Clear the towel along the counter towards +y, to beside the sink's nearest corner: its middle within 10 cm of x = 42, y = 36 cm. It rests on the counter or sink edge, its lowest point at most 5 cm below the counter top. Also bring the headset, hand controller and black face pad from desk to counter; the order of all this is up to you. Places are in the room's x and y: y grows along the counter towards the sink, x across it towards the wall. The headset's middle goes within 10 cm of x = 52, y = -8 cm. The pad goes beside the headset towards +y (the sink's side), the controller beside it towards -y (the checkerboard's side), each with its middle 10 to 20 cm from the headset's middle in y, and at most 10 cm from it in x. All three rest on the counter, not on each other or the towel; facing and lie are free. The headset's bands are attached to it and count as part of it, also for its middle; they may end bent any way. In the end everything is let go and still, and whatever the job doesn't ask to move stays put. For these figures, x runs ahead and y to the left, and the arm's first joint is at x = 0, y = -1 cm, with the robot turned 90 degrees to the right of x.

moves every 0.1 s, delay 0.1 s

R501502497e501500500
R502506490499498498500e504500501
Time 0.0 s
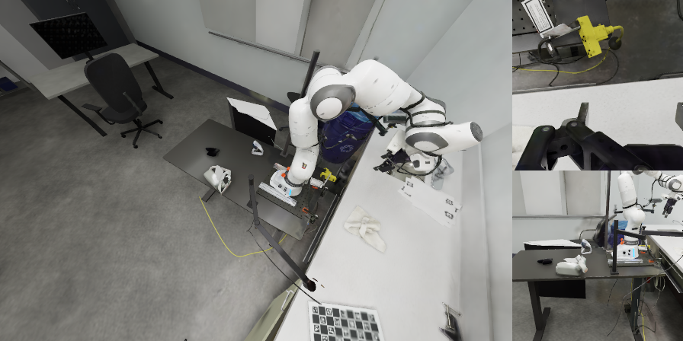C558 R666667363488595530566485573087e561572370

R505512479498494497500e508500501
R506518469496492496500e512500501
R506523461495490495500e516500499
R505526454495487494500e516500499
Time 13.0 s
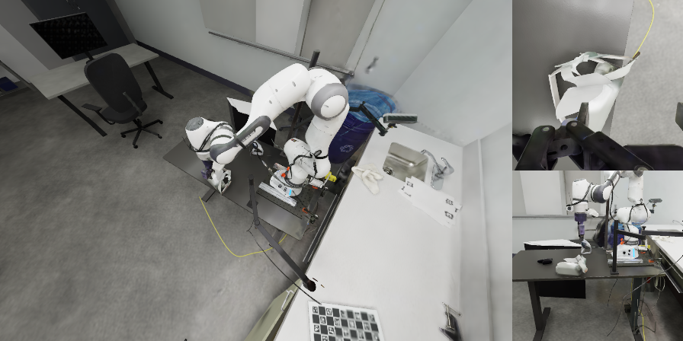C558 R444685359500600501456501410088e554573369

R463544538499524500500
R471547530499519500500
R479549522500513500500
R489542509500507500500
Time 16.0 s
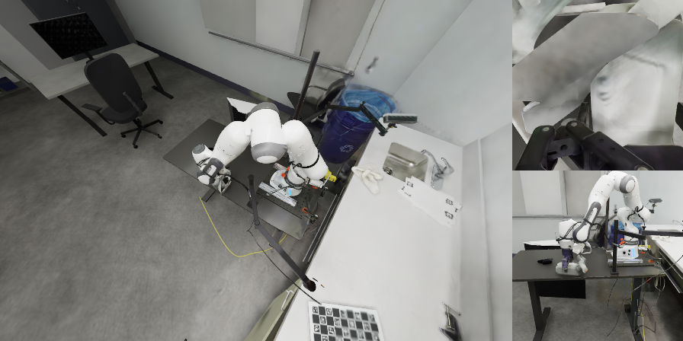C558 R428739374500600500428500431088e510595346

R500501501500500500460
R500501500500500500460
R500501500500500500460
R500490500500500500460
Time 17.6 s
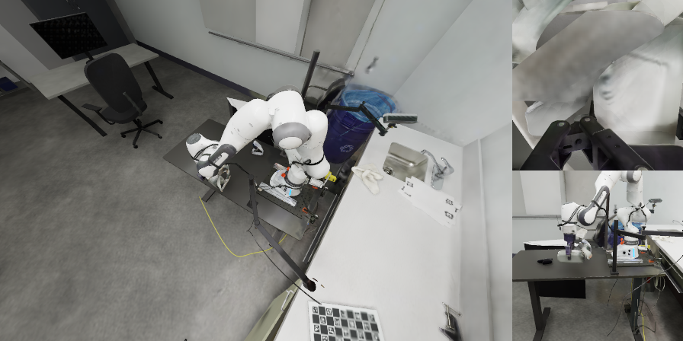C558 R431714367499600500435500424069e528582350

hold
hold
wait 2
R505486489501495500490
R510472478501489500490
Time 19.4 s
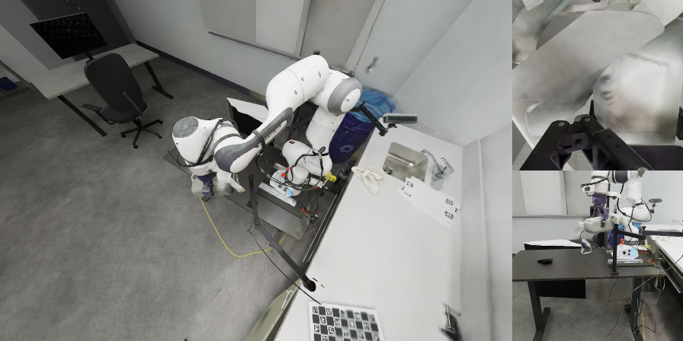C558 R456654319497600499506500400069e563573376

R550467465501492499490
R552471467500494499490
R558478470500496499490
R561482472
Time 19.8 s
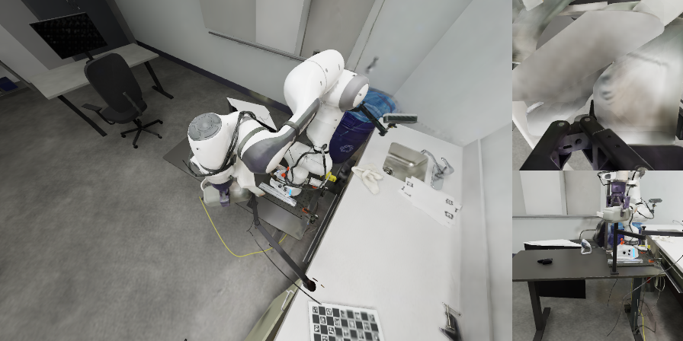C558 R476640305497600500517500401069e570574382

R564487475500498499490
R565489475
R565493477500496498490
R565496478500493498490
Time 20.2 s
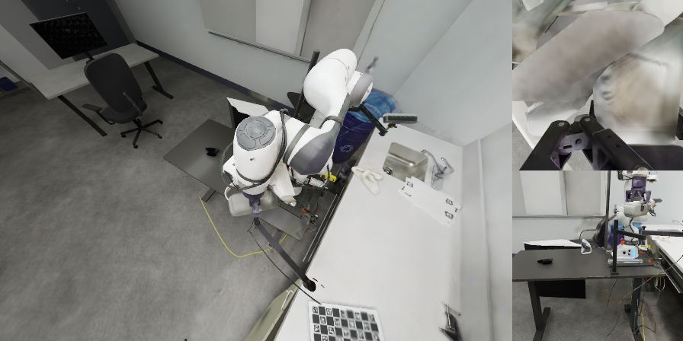C558 R503635295498600500520500402069e577577389

R566498480500490499490
R567500482500488499490
R568504484500486499490
R567507484500484499490
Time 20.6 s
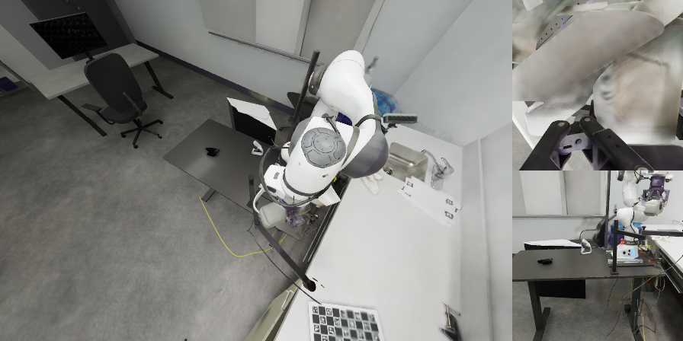C558 R530634287499600501536501407069e580579395

R566511486499481500490
R567512487499479499490
R567515489499477499490
R566515489500477499490
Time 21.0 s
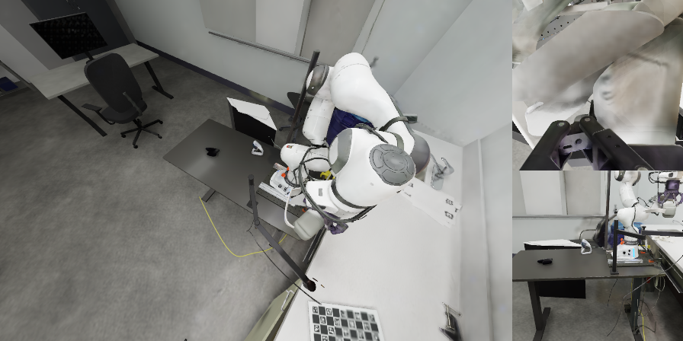C558 R561639281500600501565501424069e579581399

R566519491500476499490
R565521492500476499490
R564524493499475499490
R564526495500475499490
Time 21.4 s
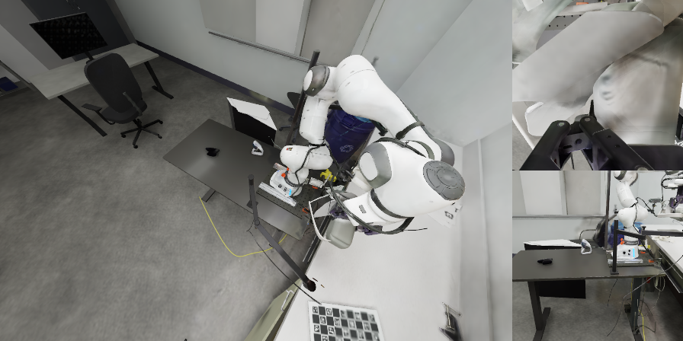C558 R585647279499600500585501448069e575580399

R563530498500474499490
R562532498500473499490
R560535501500473499490
R559536503500474499490
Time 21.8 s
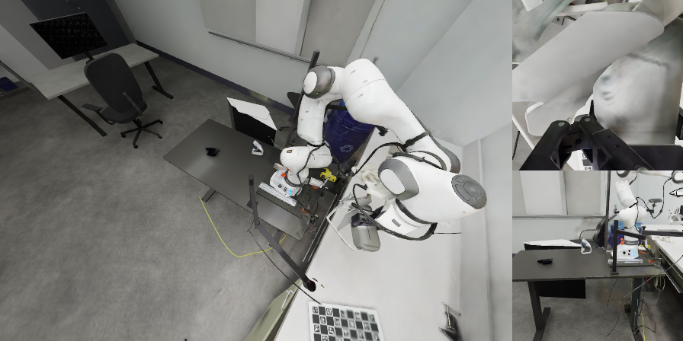C558 R611659279499600500599501485069e573577392

R557540505500473499490
R556542507500473499490
R554543508501473499490
R554543507500473499490
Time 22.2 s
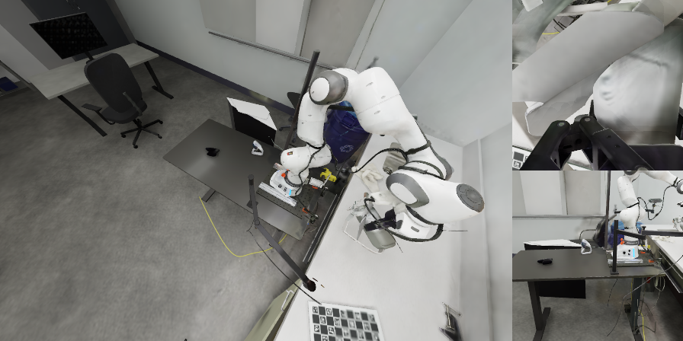C558 R634676283499600500597501525069e574574380

R554543507500473499490
R554544508500472499490
R553543509501473500490
R553542508501474500490
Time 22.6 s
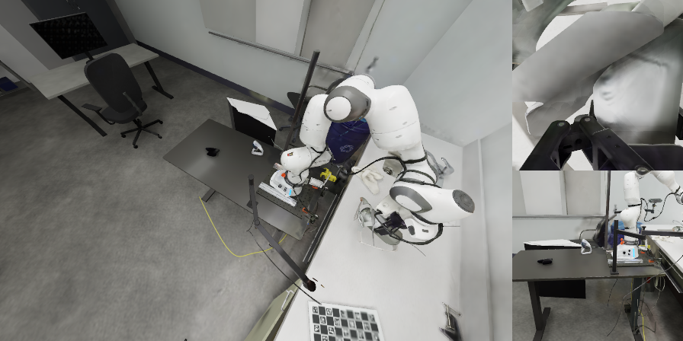C558 R656694287499600500578501562069e579573361

R542537505500480499490
R532534503500486499490
R516531502500492500490
R512529502500495500490
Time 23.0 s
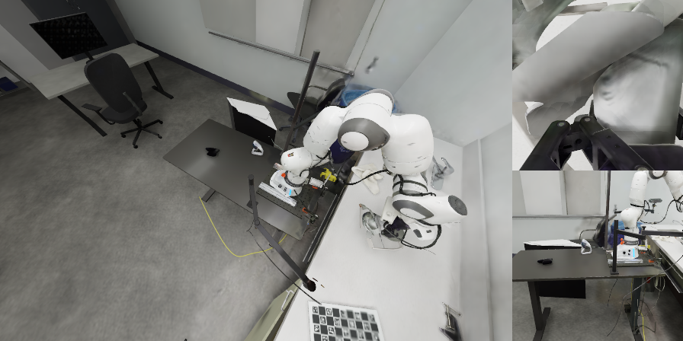C558 R671711290499600500558500581069e586578339

R506528500
R503529499
R503521500
R503513500
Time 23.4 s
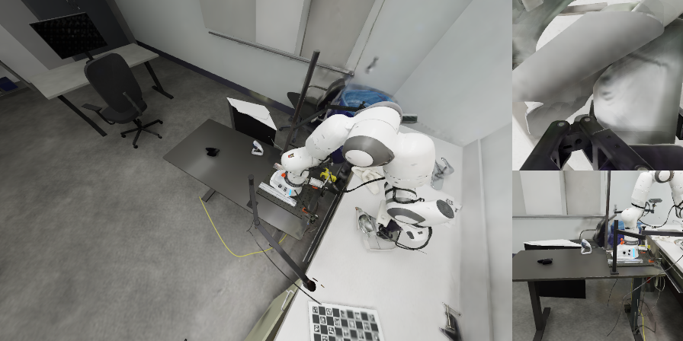C558 R672721290499600500556500583069e589582331

R503503500
R502501502
R502501501
R502501501
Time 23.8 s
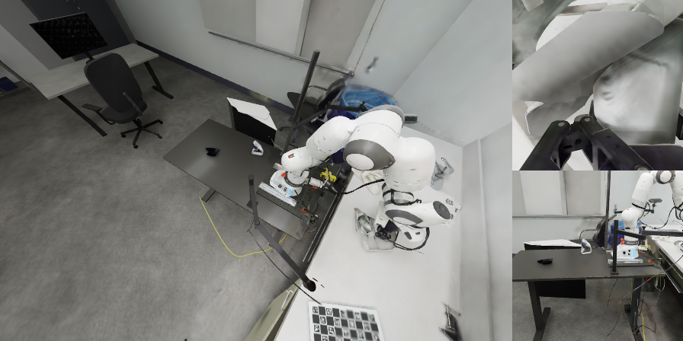C558 R672723290499600500556501583069e590583329

R502501501
R502501501
R502501501
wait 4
R500500501500500500518
R500500501500500500518
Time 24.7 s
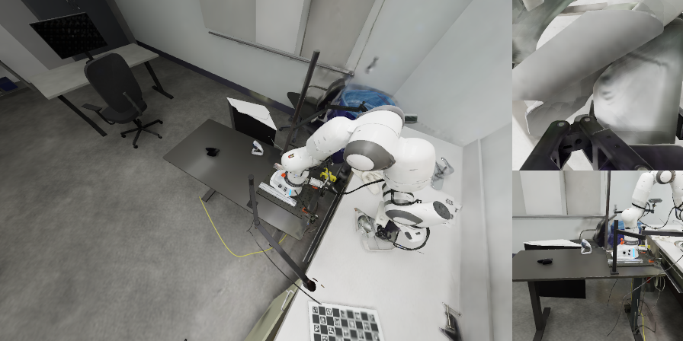C558 R673723290500600500556500583069e590583329

R500500501500500500518
R499500500500500500512
hold
hold
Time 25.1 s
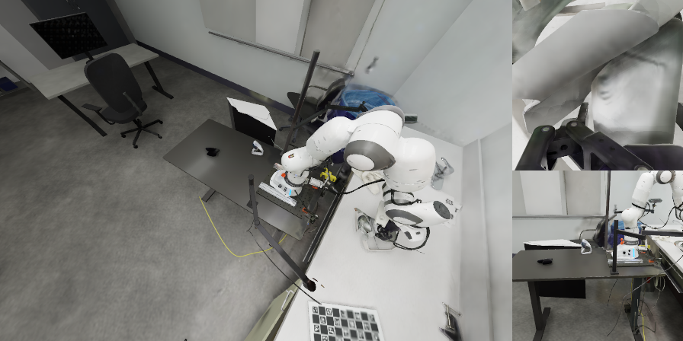C558 R673723290500600500556500583088e590583329

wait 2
R500488500
R500477500
R499459501
R498451502
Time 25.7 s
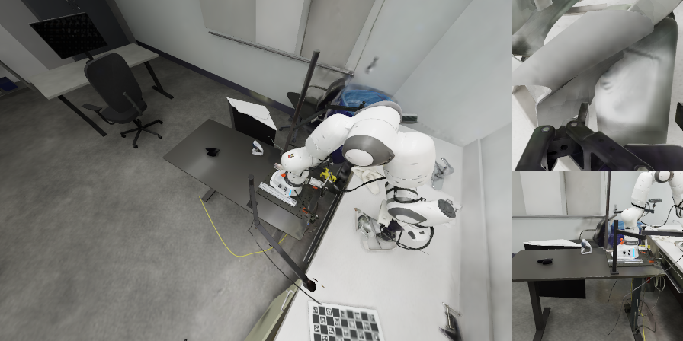C558 R673716289500600499556500583087e588581334

R488449499
R478452497
R455470494
R440483492
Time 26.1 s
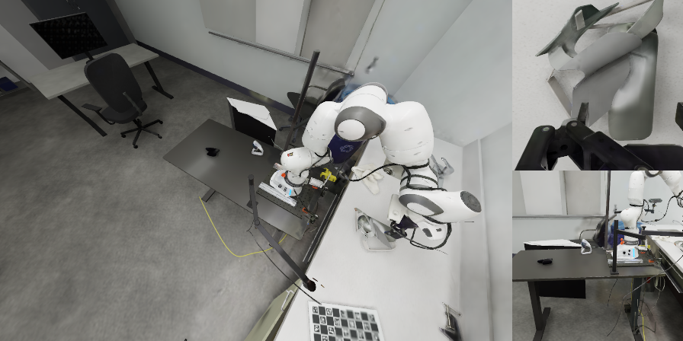C558 R666697288500600500556501583087e582574351

R431493490
R435491490
R436490491
R433489491
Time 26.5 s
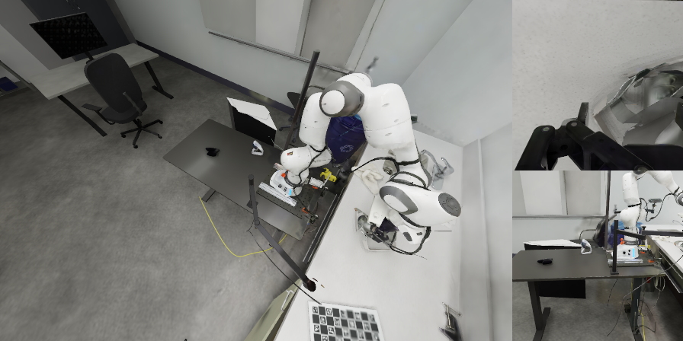C558 R639692284499600500556501583087e576573370

R434489492501502499500
R434488493501503499500
R435485495500506500500
R435483497500509501500
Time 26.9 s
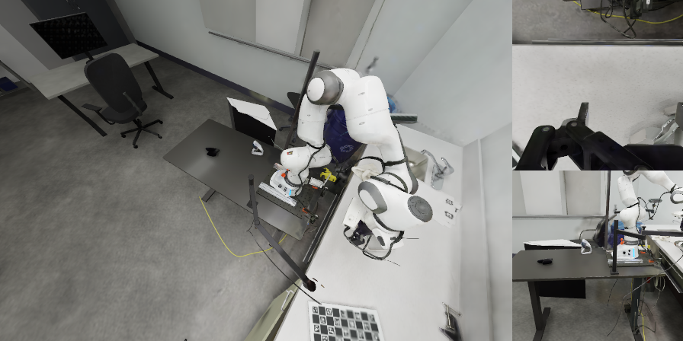C558 R611688280500600500560500580087e571574383

R435481501500512501500
R435480502501515500500
R435478505500519500500
R437476507500521500500
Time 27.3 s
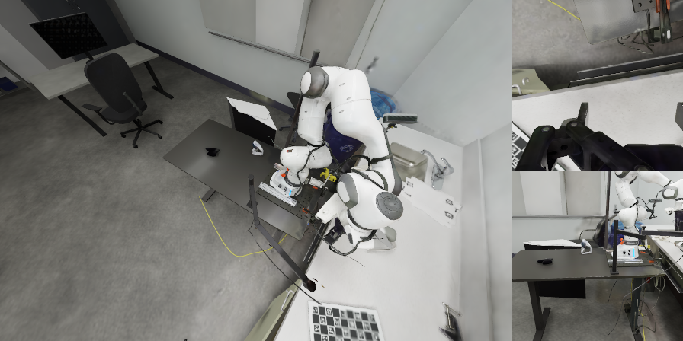C558 R584680280500600500575500566087e572578394

R439474511500525501500
R440472513501528500500
R443470515501530500500
R445470517501532500500
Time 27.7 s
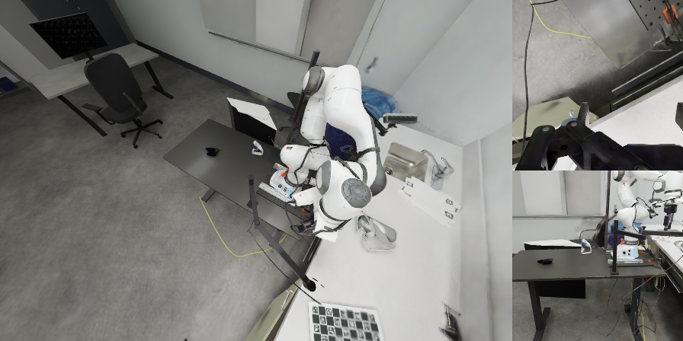C558 R558669284500600499595500532087e577582401

R449471518501532501500
R451472518501532501500
R450473520501532500500
R447476523501532500500
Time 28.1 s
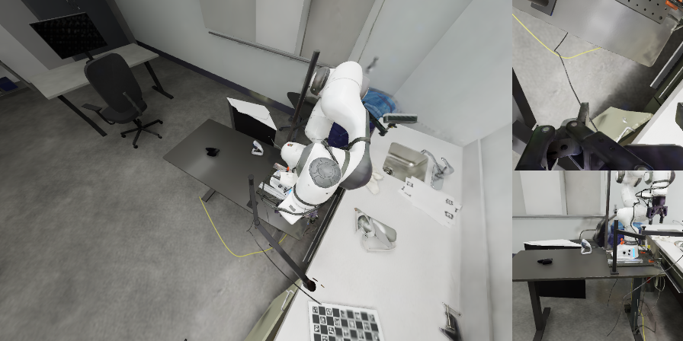C558 R537657291500600500599500483087e586584401

R443482527501531500500
R441487529501530500500
R441495532501527499500
R442500534501524499500
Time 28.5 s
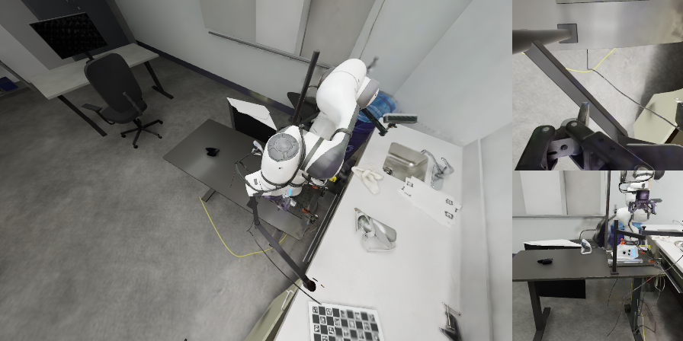C558 R513651303500600500581500441087e590582395

R444508535501519500500
R444513535501516500500
R447520537501513500500
R448523538501510500500
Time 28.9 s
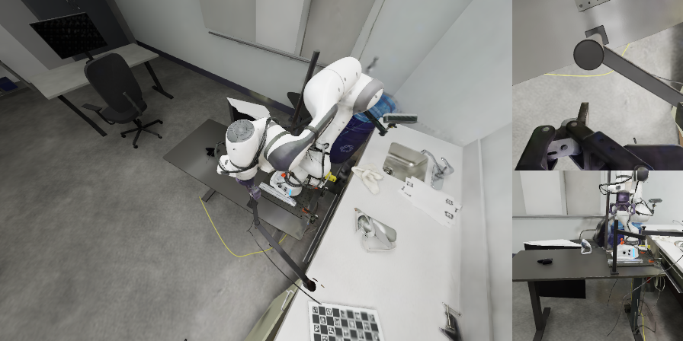C558 R490655318501600500561500421087e587578387

R452526541501509500500
R456527543500509499500
R463527549500509499500
R468527553500510499500
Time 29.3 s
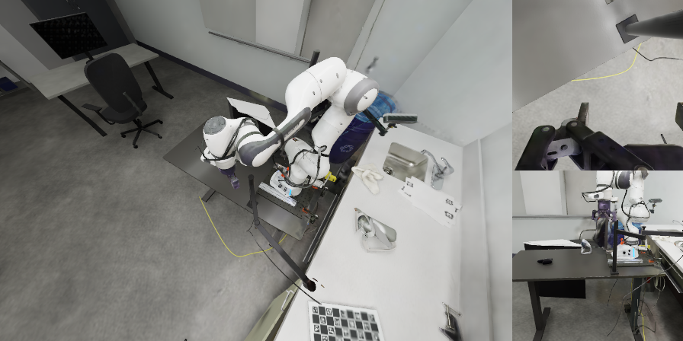C558 R469667339502600500548499412087e579574380

R480525558501512499500
R488524560501513499500
R501521563500513499500
R509519564500513499500
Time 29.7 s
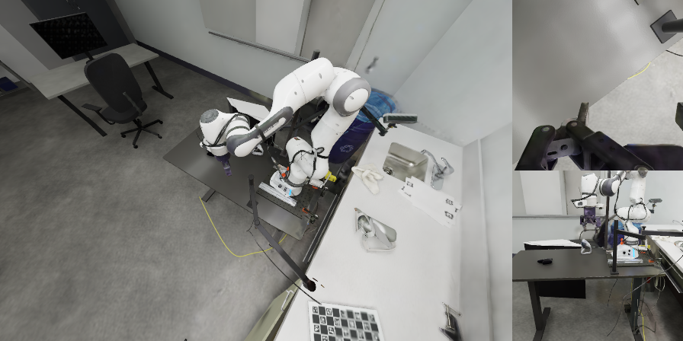C558 R464676360504600500532499405087e575574378

R519516563500513498500
R524514560500512498500
R528512559500512498500
R530512559501512498500
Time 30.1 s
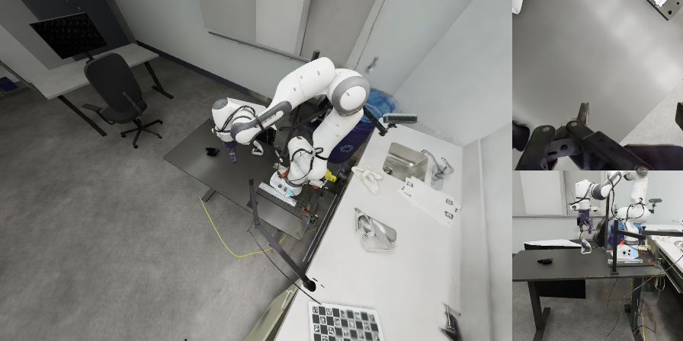C558 R472683387507600498513498401087e580575380

R531511559501513498500
R531511559500513498500
R530511560500512498500
R529512560501512497500
